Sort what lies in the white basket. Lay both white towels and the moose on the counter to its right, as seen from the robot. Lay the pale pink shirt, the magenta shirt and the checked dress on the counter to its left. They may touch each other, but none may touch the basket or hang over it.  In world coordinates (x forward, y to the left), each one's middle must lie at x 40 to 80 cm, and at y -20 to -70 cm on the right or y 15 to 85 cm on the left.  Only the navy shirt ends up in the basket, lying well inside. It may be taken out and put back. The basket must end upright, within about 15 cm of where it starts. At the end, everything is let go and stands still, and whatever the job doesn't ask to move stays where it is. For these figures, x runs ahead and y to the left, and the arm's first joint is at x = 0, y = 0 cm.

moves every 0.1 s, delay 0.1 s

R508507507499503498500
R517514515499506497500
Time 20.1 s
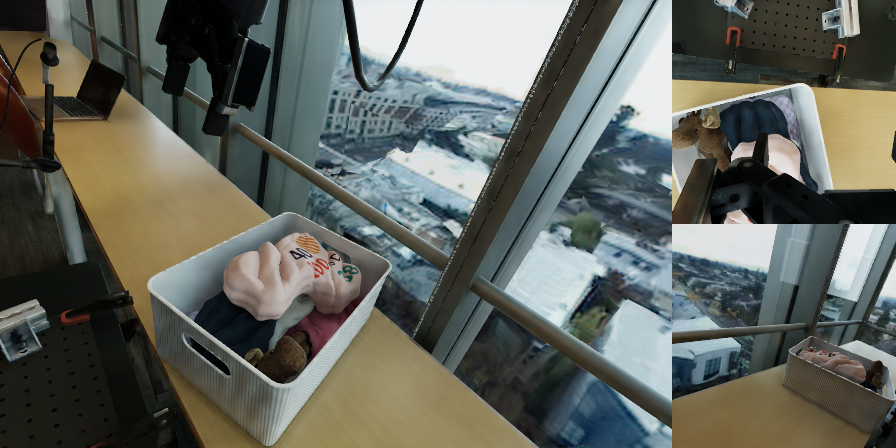C529 R464530346473596498429482568088e380454288

R525521523498509495500
R530526528498511495500
R532527530497512495495
R534526531497512494494
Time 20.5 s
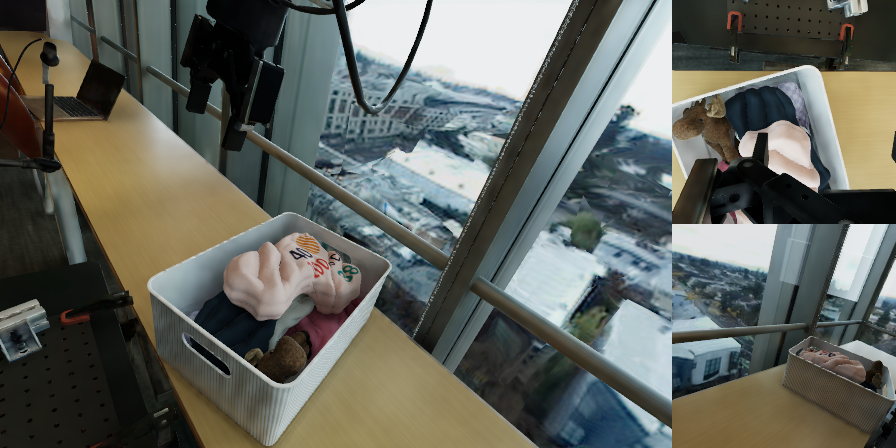C529 R470536351477597498433485573088e384454291

R536524532497512494492
R537522533498512494500
R538522532498512494500
R538522532498512494500
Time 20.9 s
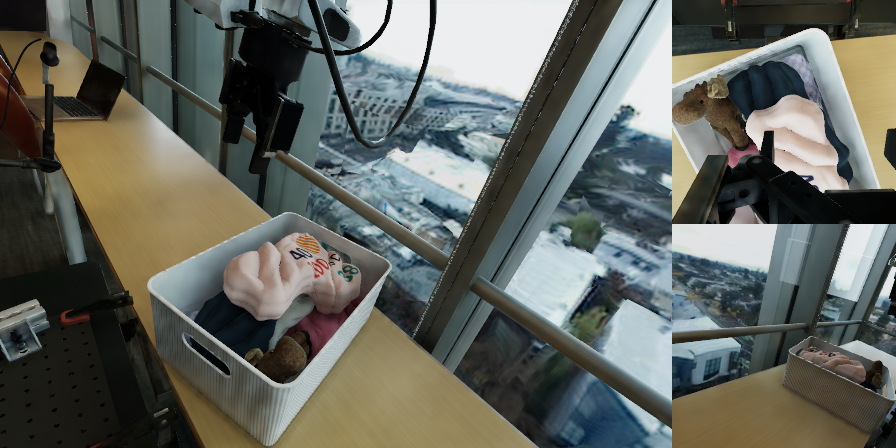C529 R478545359482598499441489580080e391456297

R538522532498512494500
R538522532497513494500
R538523532497513493495
R539523532497513493495
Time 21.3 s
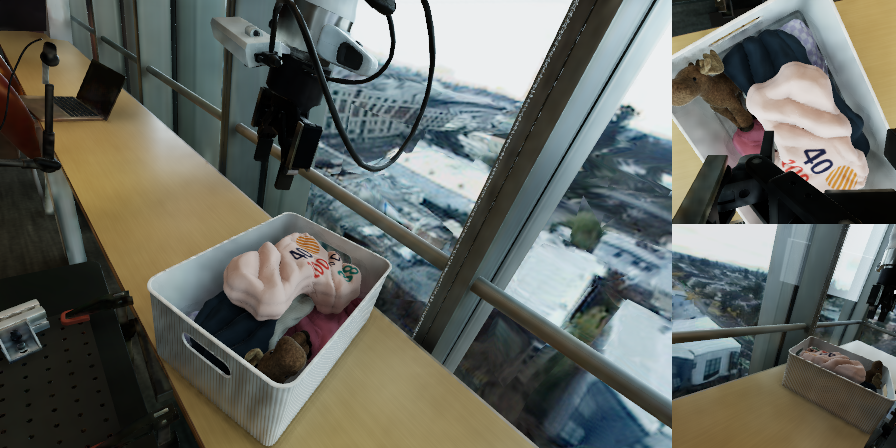C529 R487553367486599500450493586079e398458303

R539523533498512493494
R539523532498512493500
R538522531499511494500
R534519527499510494500
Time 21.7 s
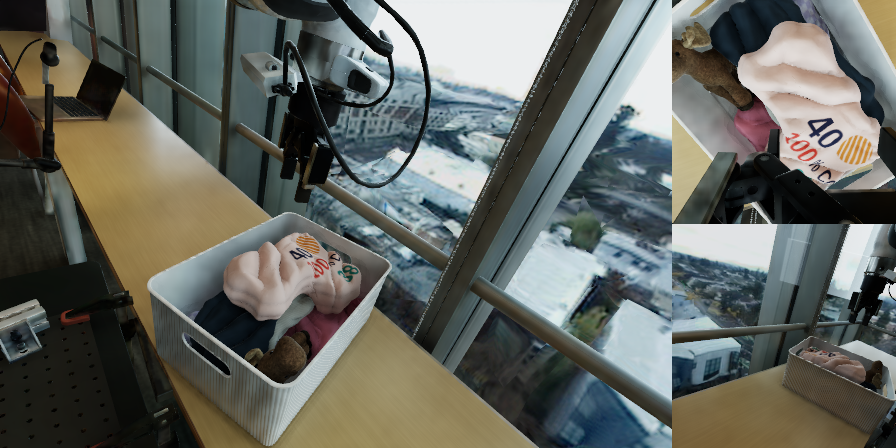C529 R496560375492600500460496591072e405462310

R530516524499509495500
R523509517498507496500
R520506515499506496500
R519504513499505496500
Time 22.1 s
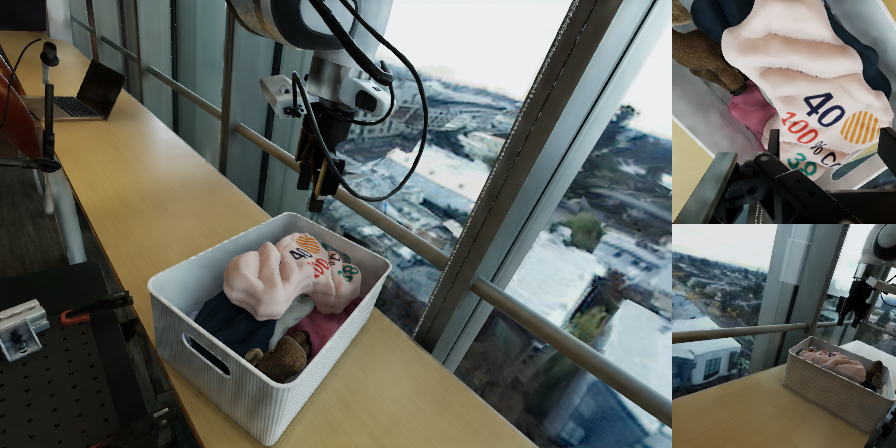C529 R502566381495600500466498594072e411466314

R518504512499505496500
R516504511499505497500
R515504510499504497500
R515504510499504497500
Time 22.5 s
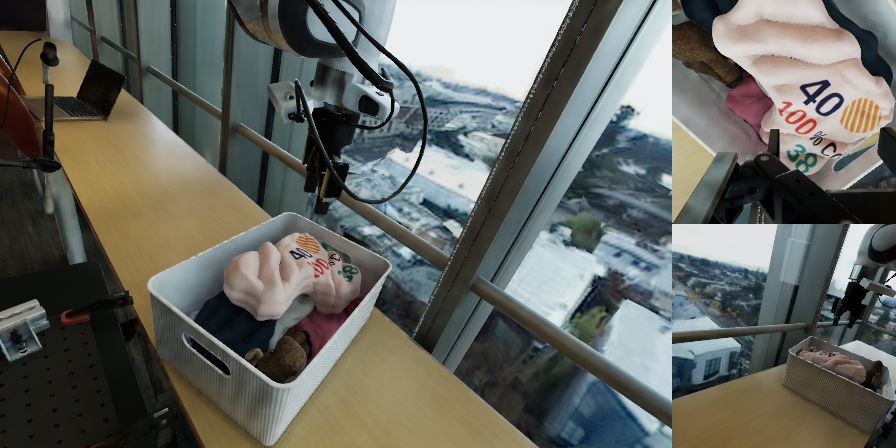C529 R505568383497600501470498595072e413468316

R515503509499504497500
R514503509499504497500
R512502507499503497500
R510500506499502497500
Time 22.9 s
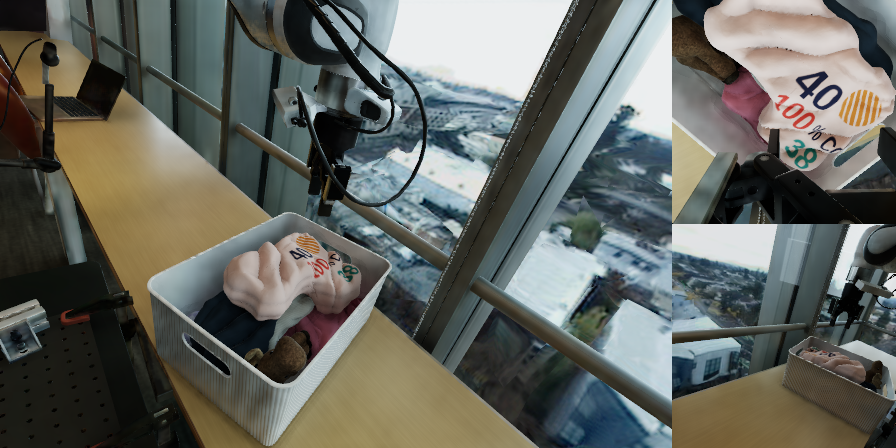C529 R507569385498600501472498596072e414469318

R509499504499502498500
R508498503
R508497503
R508498502
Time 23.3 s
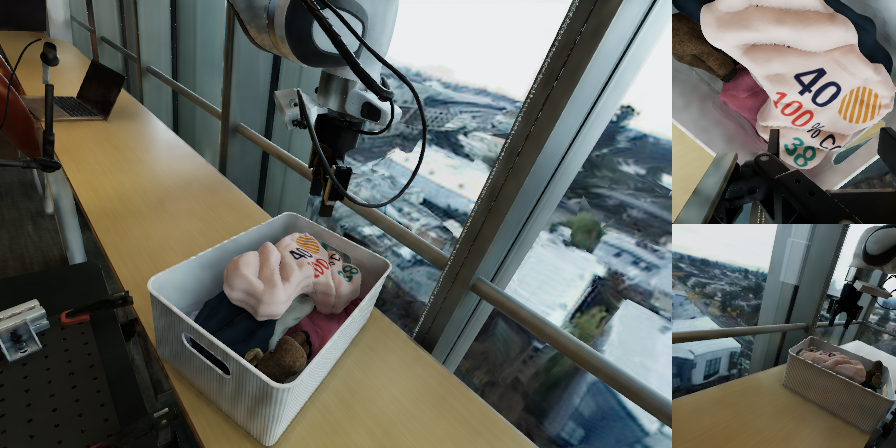C529 R508570386498600501473499596072e415470318

R506498502
R504499501
hold
hold
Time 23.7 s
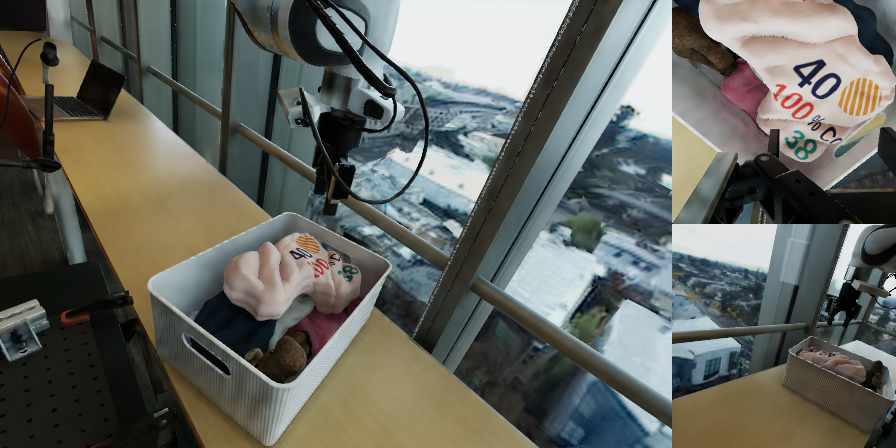C529 R510569387500600501474499597072e415470319

hold
R499500498
R498500498
R498500498
R498499499
hold
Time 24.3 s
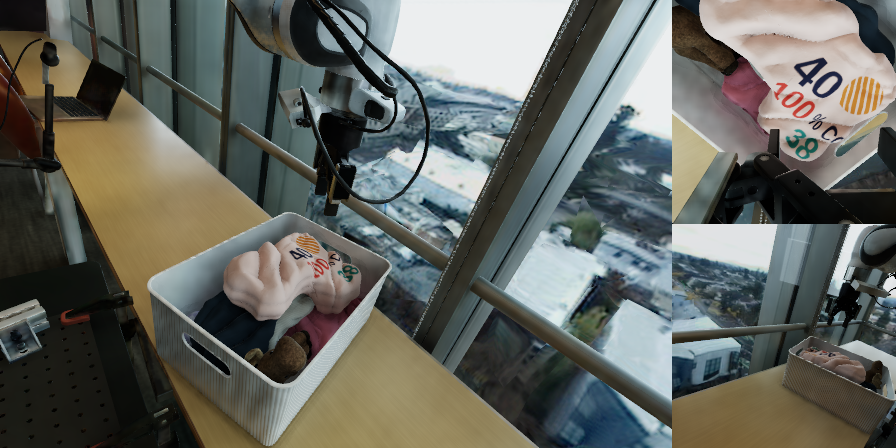C529 R510569386500600500474500597072e416470319

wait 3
R499511500
R498523500
R498535499
R498544500
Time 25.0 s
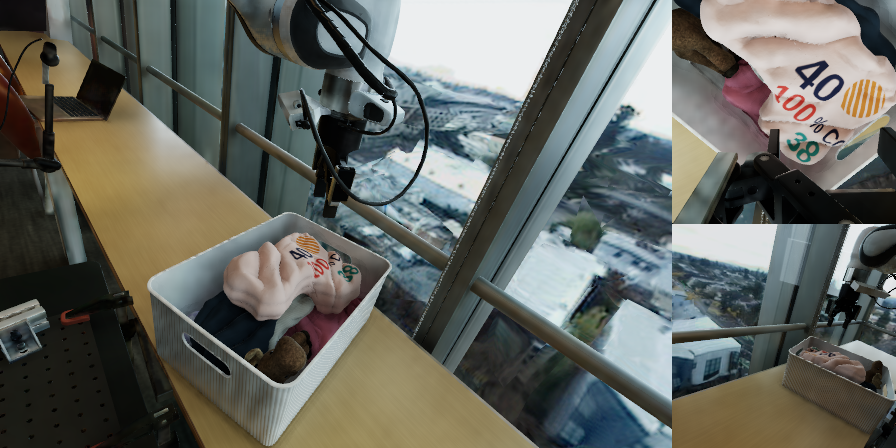C529 R510571386499600499474500597072e416471320

R499548500
R499548501
R498546501
R498543501
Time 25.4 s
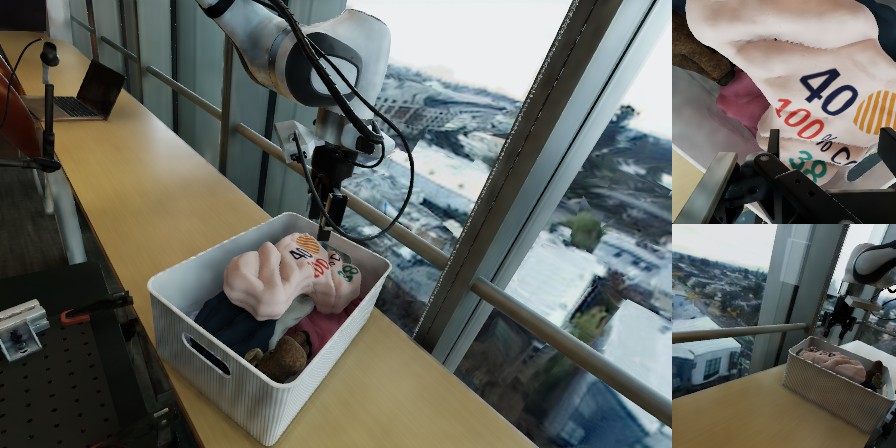C529 R509584386498600498474501597072e419474322

R498532501
R498528501
R498524502
R498522502
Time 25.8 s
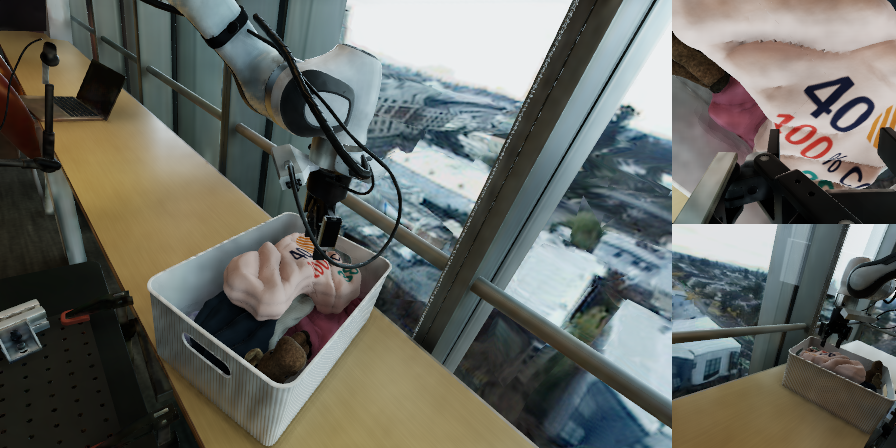C529 R509594385499600498474502597072e421477324

R498519502
R498517502
R498515502
R498515502
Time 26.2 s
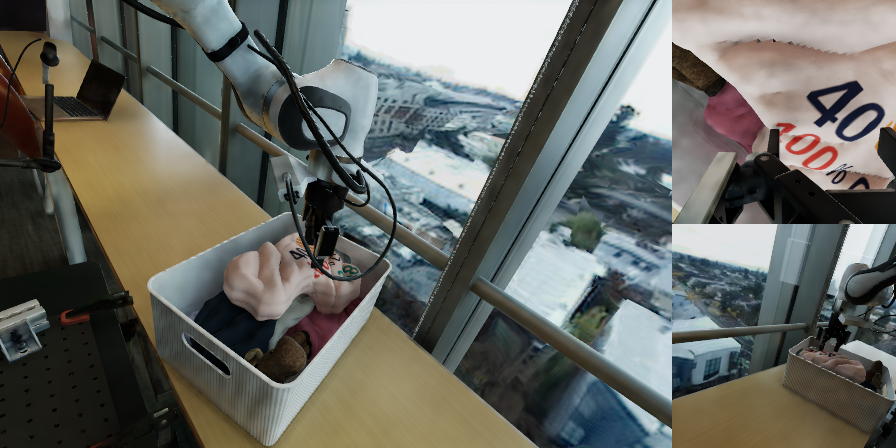C529 R509598385499600498474502597072e423479326

R498515502
R497515502
R497514502
R497511502
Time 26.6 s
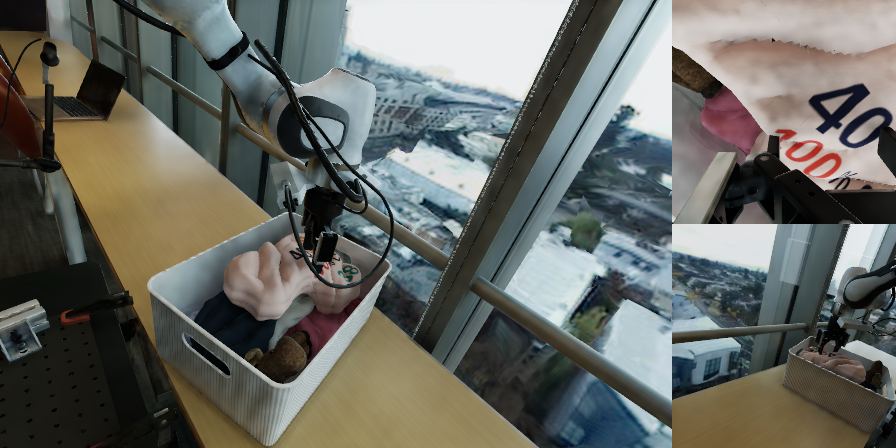C529 R510601385499600497474502596072e423480326

R497508503
R497506503
R497505503502500499460
R497504503502500499460
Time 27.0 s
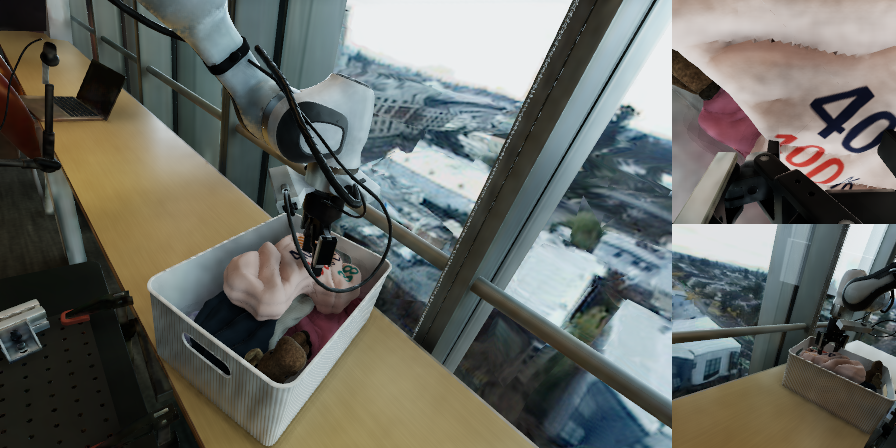C529 R509603385499600497474502596071e424480327

R497504502502500499460
R498504501502500499460
R498503500502500500460
R498501500501500500460
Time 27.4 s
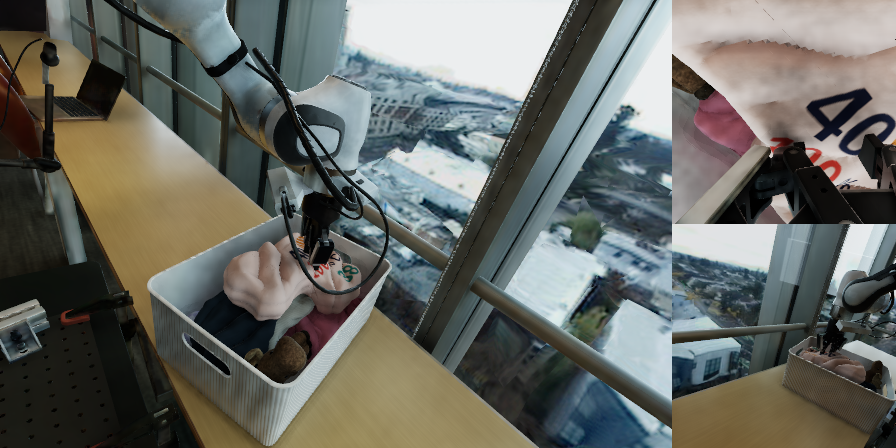C529 R509604386500600498474502596040e424480327

R498500500501500501462
R498499499501500501463
R498499499501500501463
R498499499
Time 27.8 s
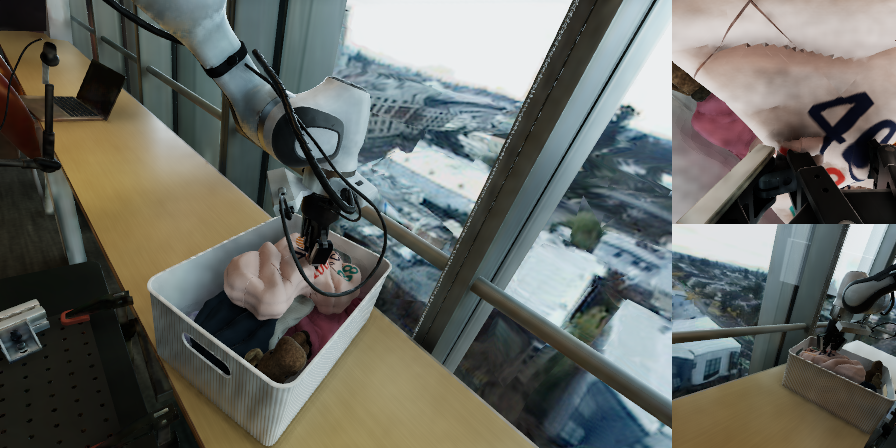C529 R509604386500600499474501597038e424480327

R499499499
R499498499
R499498499
R499498499
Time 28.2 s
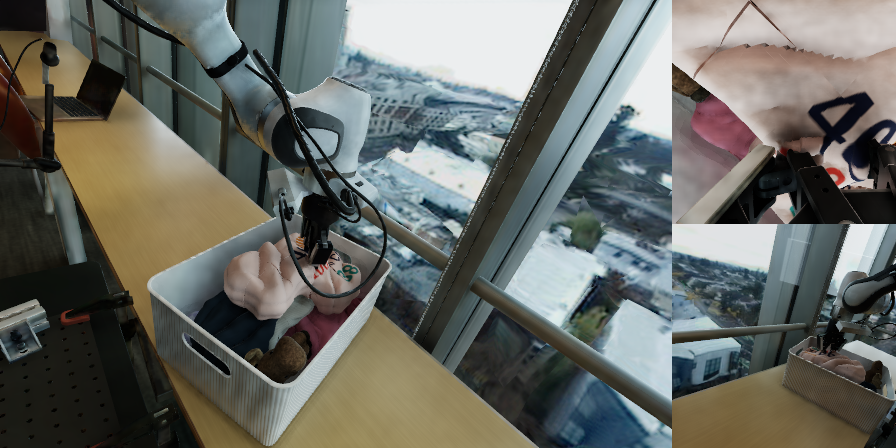C529 R509604386500600500474500597038e424480327

R499498499
R499499499
hold
hold
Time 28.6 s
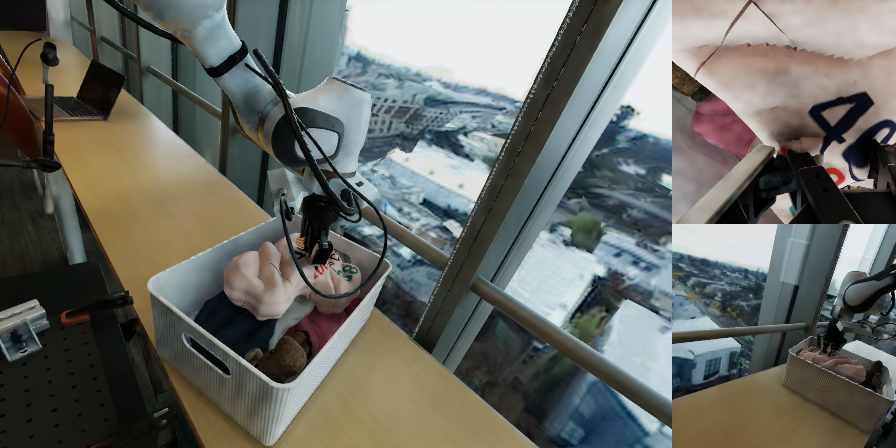C529 R509604386500600500474500597038e424480327

hold
R499480500
R499461500
R499442500
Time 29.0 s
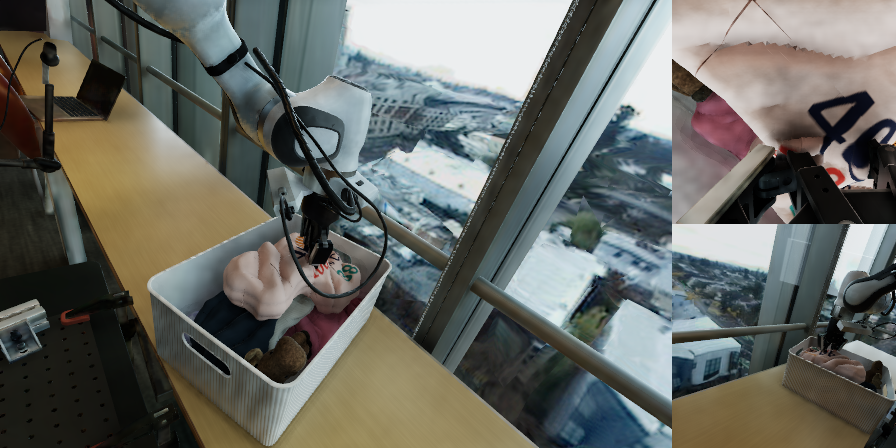C529 R509603386500600500474500597038e423479326

R499430500
R500425500
R502425500
R504427500
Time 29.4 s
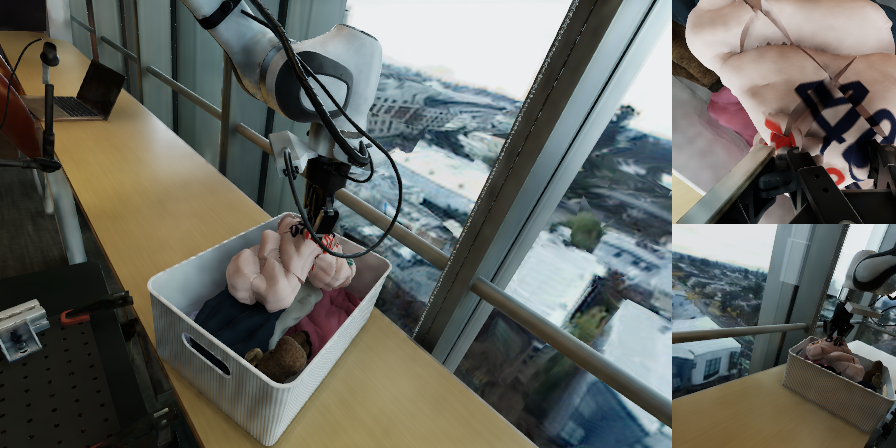C529 R508584386499600501474499597038e418473321

R506429500
R507430500
R508430500497500498490
R509450500497500498490
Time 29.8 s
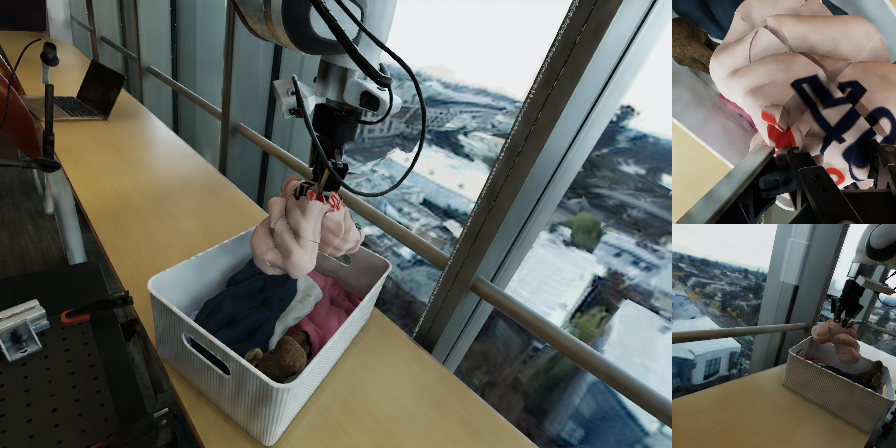C529 R507564386498600502474497596038e413468317

R510470500497500498490
R510488500497501499490
R510498500496501499490
R510500500496501499490
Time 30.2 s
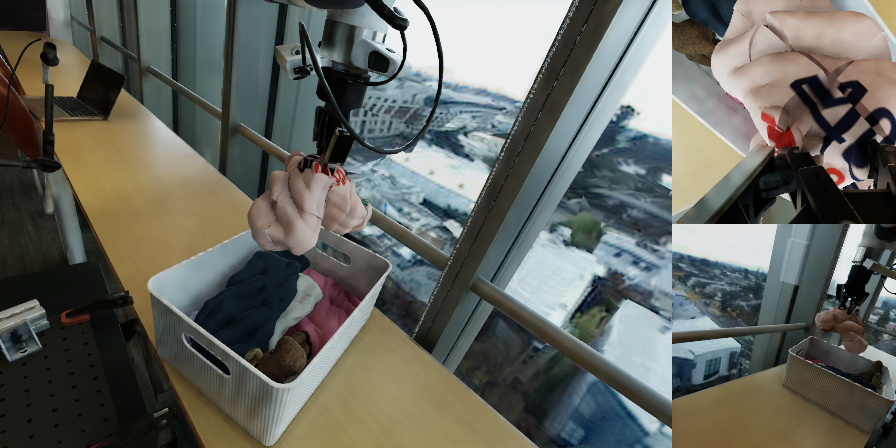C529 R506554386499600503473497596038e411466315

R511499501497501498490
R511499502497501498490
R510499503
R506498503
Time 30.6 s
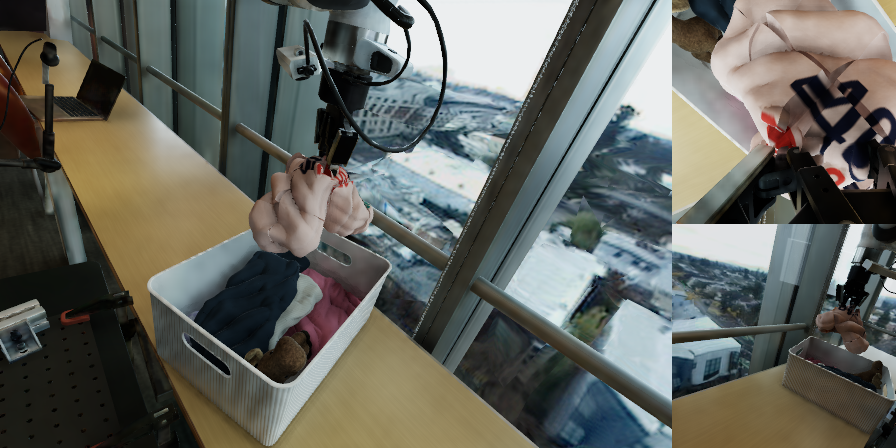C529 R508554385499600500473500596038e412467316

R503499503
R501499502
hold
hold
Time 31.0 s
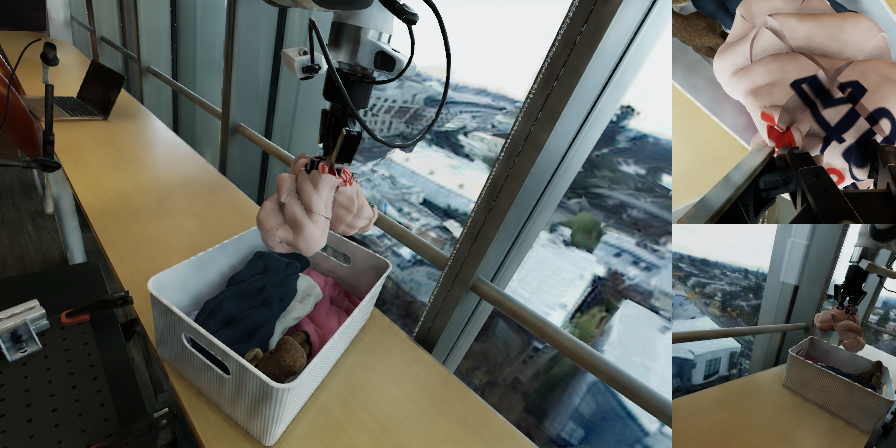C529 R509554386500600499473501596038e413468318

R499499498
R498500498
R498500499
R498500499
R498500499
R498500499
R498500499
R498500499
R498500499
R498500499
R498500499
R498500499
R489498510504499499490
R481496521508497499490
R473493531511497498490
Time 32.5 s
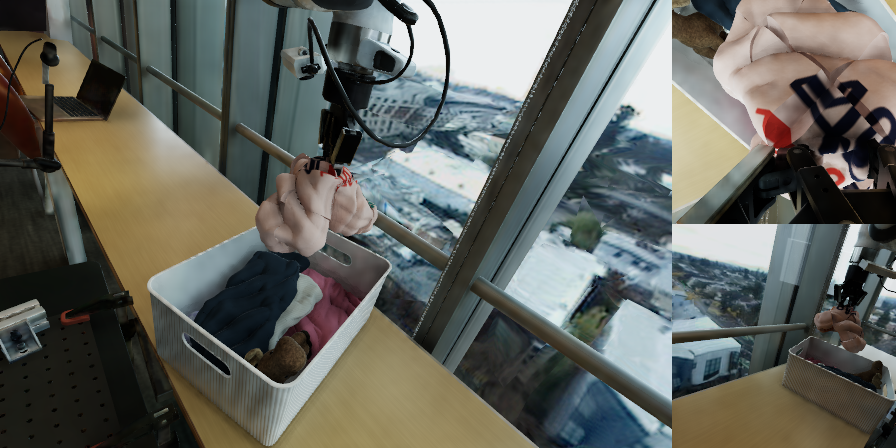C529 R509554387500600499474501596038e412468317

R468491538512497498490
R466491539511498498490
R466491538511499498490
R467492538510499498490
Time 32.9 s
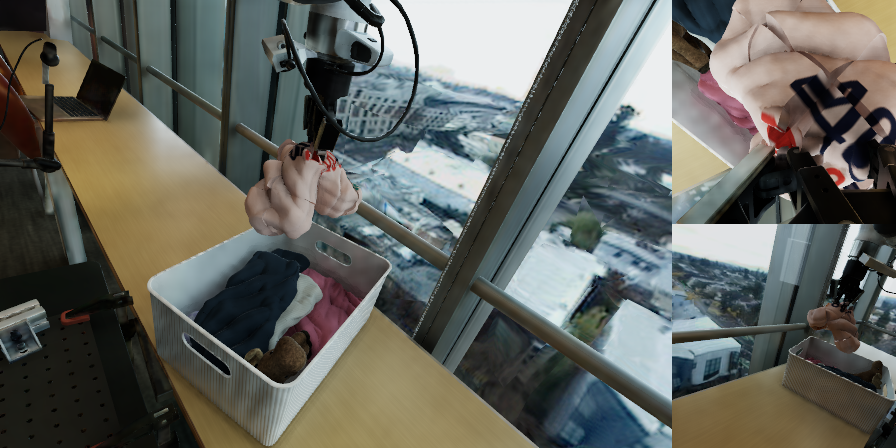C529 R500552397502600508470493595038e408465316

R468493538510500498490
R469493538510500499490
R469493538510500499490
R469495538509500499490
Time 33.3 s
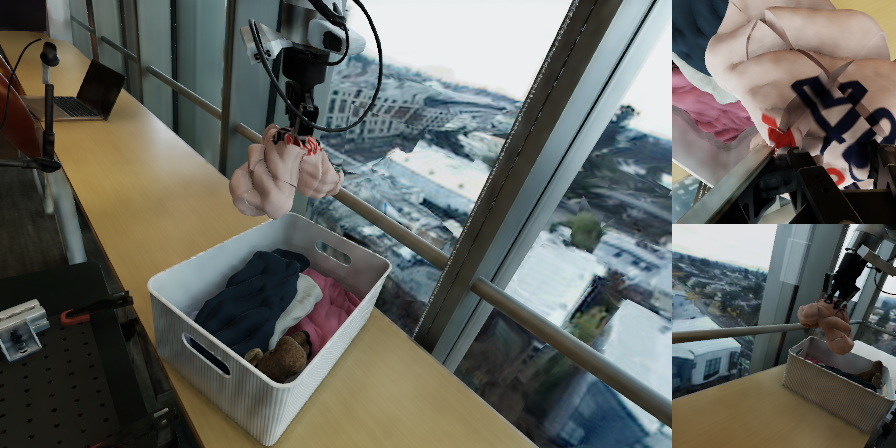C529 R491550408503599515468487594038e404463316

R470498538509500499490
R469501539509500499490
R470504539508500499490
R471508538508501499490
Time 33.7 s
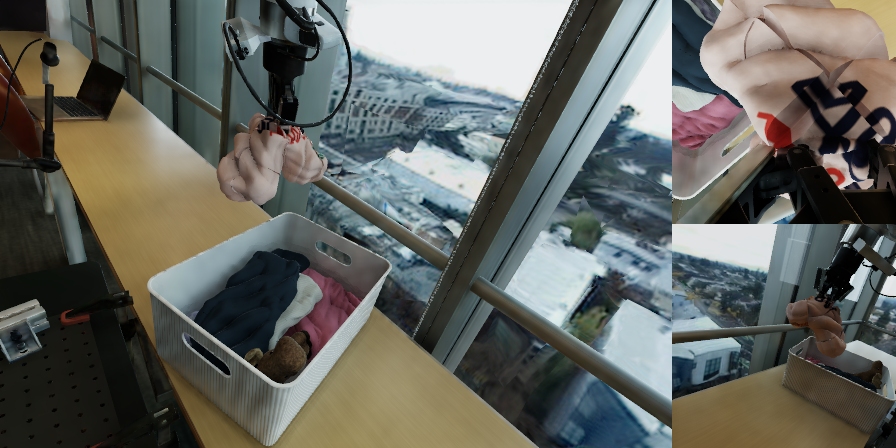C529 R482550419505598521467481592038e401463316

R471510538507501499490
R472512538507501500490
R474515539506501500490
R476518540506501500490
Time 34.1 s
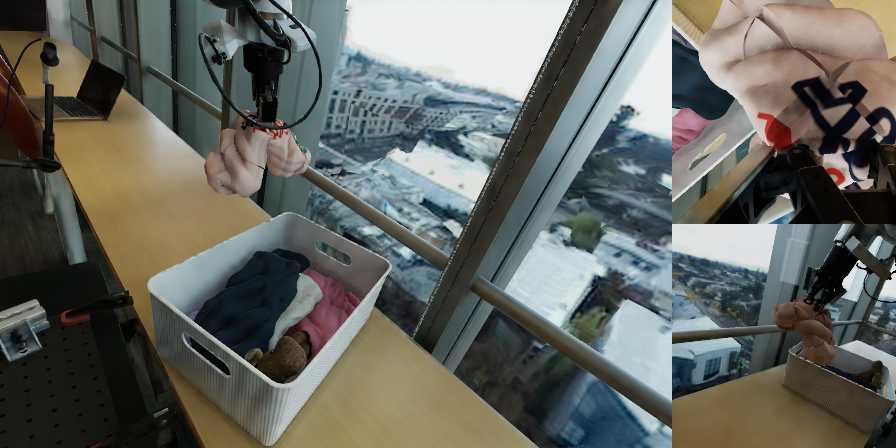C529 R472552429506596526466478591038e399463318

R477521541506501500490
R478523541505501500490
R479524541505501500490
R480525541504501499490
